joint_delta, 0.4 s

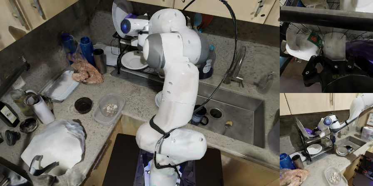R joints -3 20 23 -101 -90 141 92, 771 156 355, 81 -32 -49, 28 95 -16, 82. Camera -328 55 997, 65 11 -75, 16 -99 -1

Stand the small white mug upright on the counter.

R521511509520500432438460
